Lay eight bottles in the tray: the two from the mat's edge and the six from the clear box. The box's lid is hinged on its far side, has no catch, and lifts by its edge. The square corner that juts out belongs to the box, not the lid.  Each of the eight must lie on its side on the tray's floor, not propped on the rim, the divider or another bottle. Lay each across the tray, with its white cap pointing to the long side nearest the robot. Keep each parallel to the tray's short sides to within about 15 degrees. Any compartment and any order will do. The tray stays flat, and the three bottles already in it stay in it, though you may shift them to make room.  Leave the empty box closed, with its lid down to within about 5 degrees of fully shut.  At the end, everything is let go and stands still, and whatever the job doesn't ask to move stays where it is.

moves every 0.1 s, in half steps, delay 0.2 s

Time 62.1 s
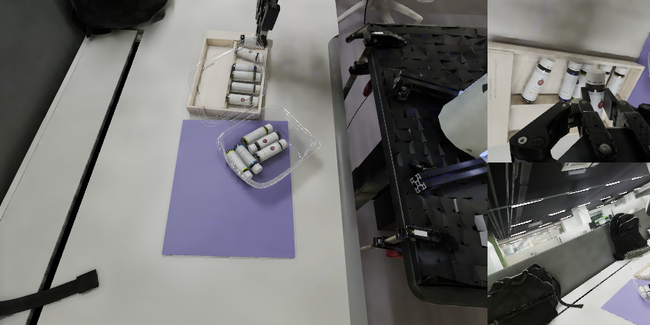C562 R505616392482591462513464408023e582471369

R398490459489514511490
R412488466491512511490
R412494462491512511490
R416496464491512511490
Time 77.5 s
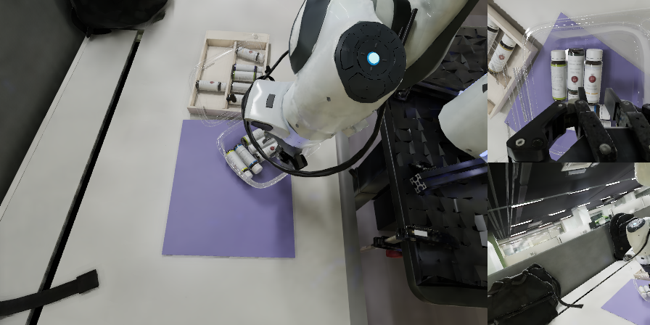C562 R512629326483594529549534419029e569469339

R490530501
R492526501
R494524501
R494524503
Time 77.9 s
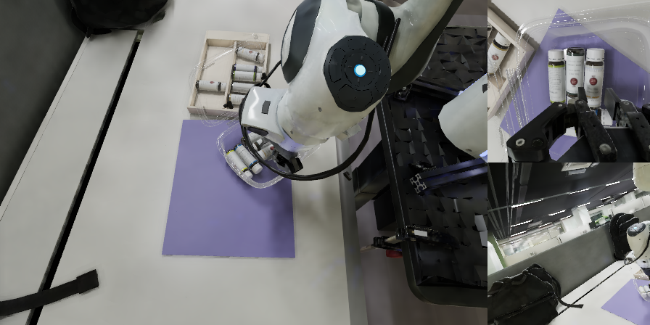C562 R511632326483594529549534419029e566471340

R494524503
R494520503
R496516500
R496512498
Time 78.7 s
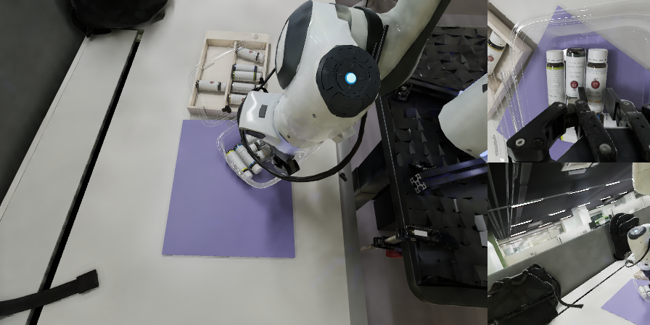C562 R510635327483594529549534420029e564473341

R502508498
R502508498
R502506498
R502506498500500500471
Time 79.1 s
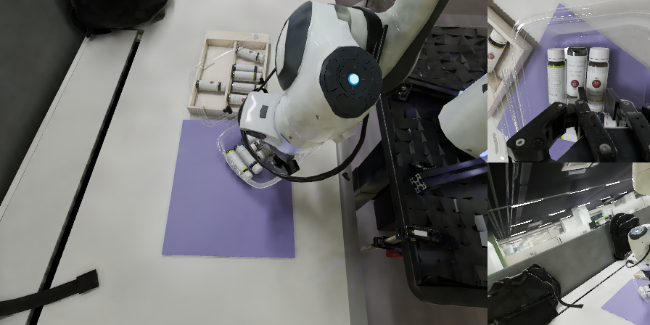C562 R510635327482594529549535420029e563473341

R502506498500500500471
R504508496500500498475
R504508498498500498479
R504508498498500498480
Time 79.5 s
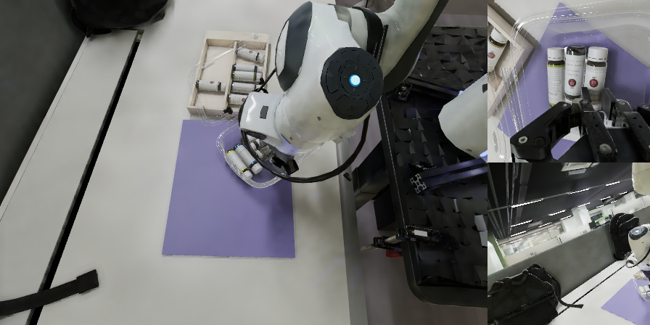C562 R510635327481594530549535420021e564473341

R504506498498500498480
R504506498
R504506498
R504506498
R504506498
R514482497
R524458498
R514418497494502497490
R504378496490506497490
R507346528484510497490
R518330561480512502490
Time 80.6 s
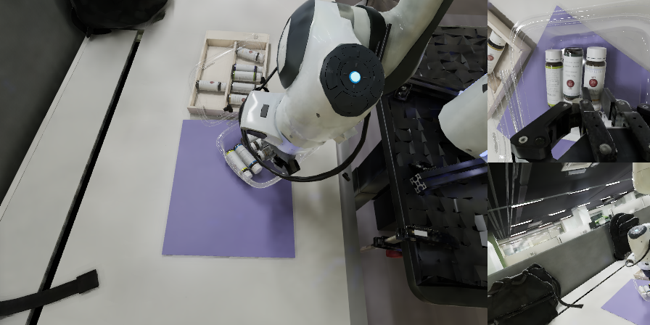C562 R511631325485595528548532418021e568470340

R528366566486508503490
R544396580490506505490
R552424580490506505490
R554438581488506503490
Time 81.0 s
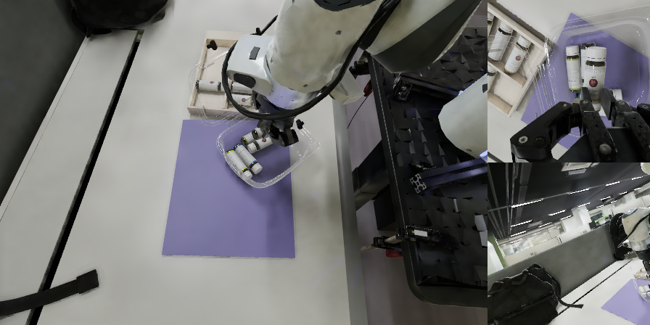C562 R510613333487597520542524412021e583460338

R541448571490504503490
R539448575492504505490
R537446579491504507490
R540442589491504509490
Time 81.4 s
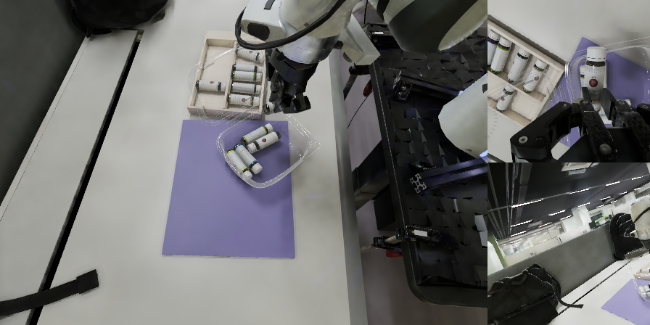C562 R516609342490599514537516409021e593456335

R533448577495502509490
R533446577495502509490
R535448577493504509490
R540446583491504507490
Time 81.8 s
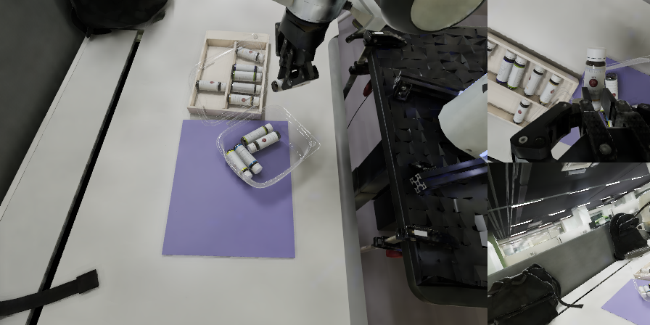C562 R520604353490599508533511406021e600454332

R536450569492502505490
R536448567492502505490
R536448567490504505490
R537444575489506507490
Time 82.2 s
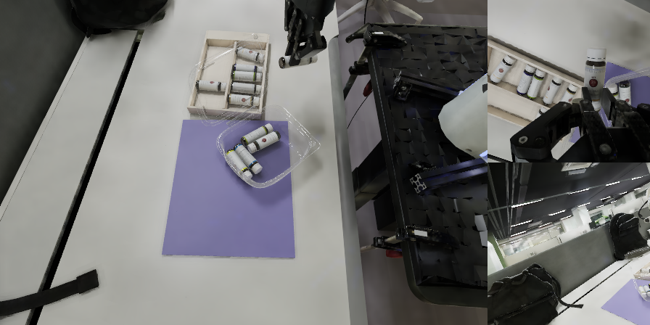C562 R524600365489599504529507405021e605453332

R528450562489504507490
R518452567487504507490
R509454572483506508490
R504454586481510510490
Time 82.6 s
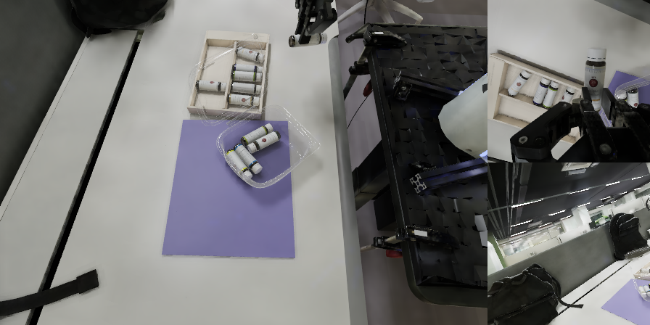C562 R529596375489599499525502403021e610453333

R501460572483508510490
R471480561483508510490
R442500548479508510490
R418516544475510510490
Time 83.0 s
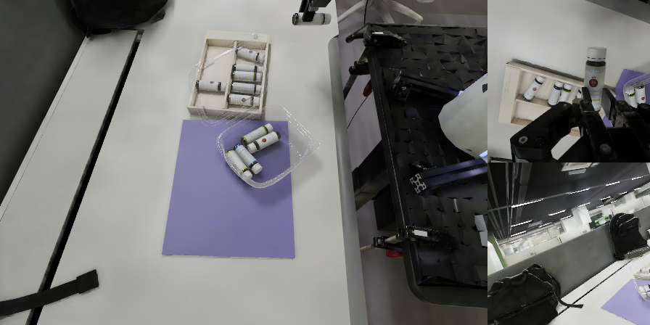C562 R529591387486599491518494402021e608453337

R429516537481506508490
R422526525483506508490
R415528510485504509490
R403530499485506511490
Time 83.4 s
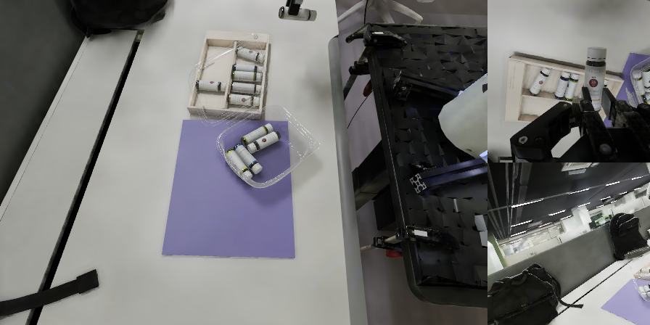C562 R522594391485597484513486402021e600455342

R417522498487504511490
R413524496487504511490
R409524496487504511490
R401526495485504511490
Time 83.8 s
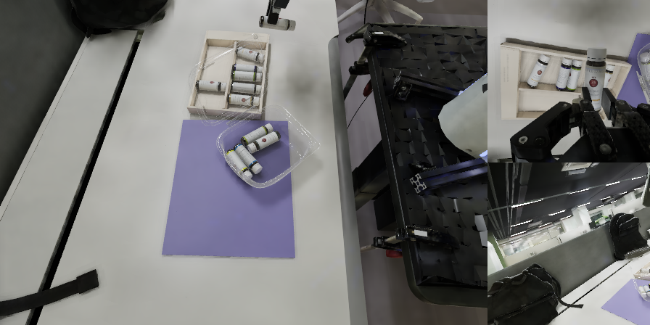C562 R511600390482596479509480402021e589459347

R415520496489502511490
R411524496487502513490
R407524497487504513490
R399526495485506515490
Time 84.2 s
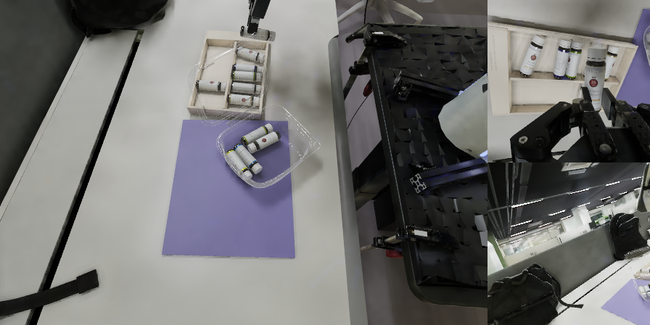C562 R499606388480594474506475403021e579465351

R413518498489504513490
R411520498487504513490
R411520498487504513490
R409516498487506515490
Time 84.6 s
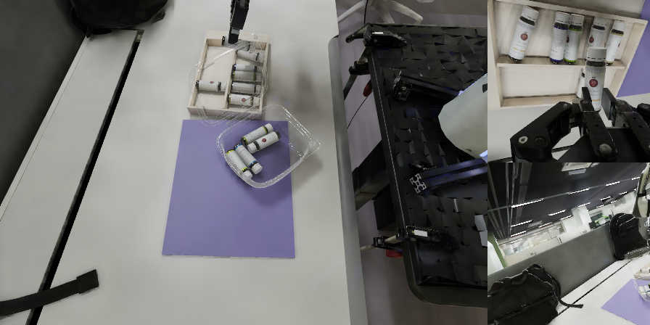C562 R488612387477593470504470405021e571471355

R416514500489506515490
R436506502491504513490
R448504501491504513490
R458502500491504513490
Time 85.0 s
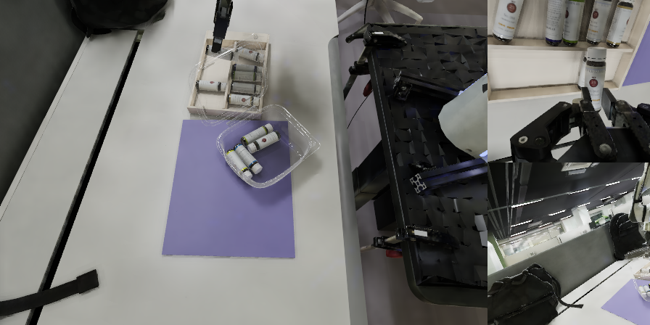C562 R480616386474591467503467406021e566476357

R462500498491504513490
R466498499493502513490
R468496501493502513490
R470494503493502513490
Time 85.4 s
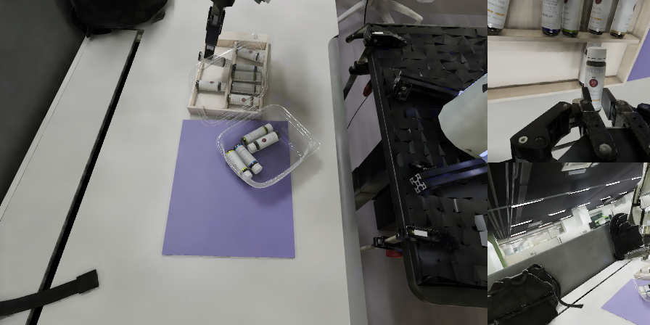C562 R476620384473590465501464407021e563480359

R470492503495502513490
R472492503495502513490
R474488502495502513490
R478484506497500512490
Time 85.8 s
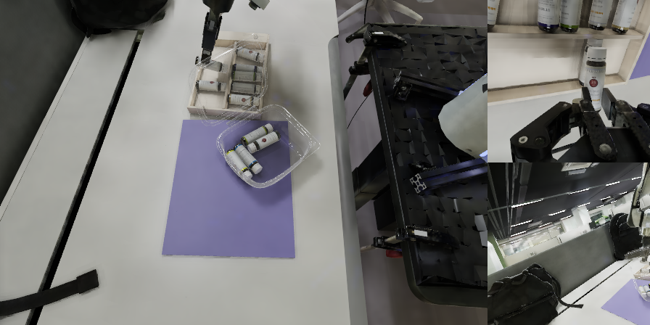C562 R474622383472589464500463407021e561482359

R481480508497500512490
R483478510497500512490
R485476507497500512490
R485476507497500512490
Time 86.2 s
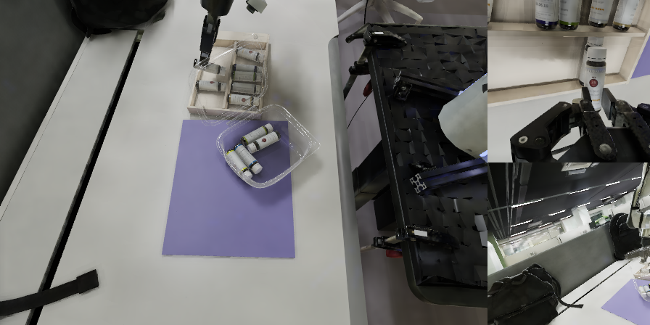C562 R473623383472589464500462407021e561483360

R489480507499500510490
R494484505499500506490
R500488500
R502490496
